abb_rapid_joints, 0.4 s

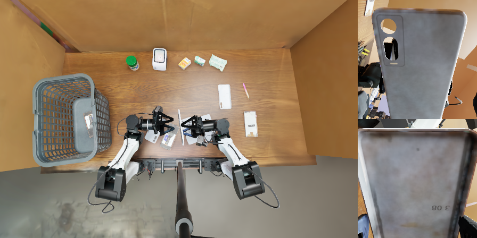R joints 16 79 24 61 -80 -64, 205 -18 250, -10 99 3, 36 1 93, 81. L joints -9 76 25 47 80 -109, 228 43 244, 0 -100 -1, 36 -1 93, 95. Camera 141 1 1019, 15 0 -99, 0 -100 0
T_ROB_R: MoveAbsJ [15.8,79.3,23.8,61.1,-79.6,-63.8], vmax, fine, tool0;
T_ROB_R: g_MoveTo 81.2;
T_ROB_L: MoveAbsJ [-8.9,76.2,25.0,47.2,80.3,-108.8], vmax, fine, tool0;
T_ROB_L: g_MoveTo 94.8;

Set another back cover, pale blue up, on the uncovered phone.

T_ROB_R: g_MoveTo 77.2;
T_ROB_L: MoveAbsJ [-13.9,76.7,24.7,49.2,73.9,-109.6], vmax, fine, tool0;
T_ROB_L: g_MoveTo 95.2;
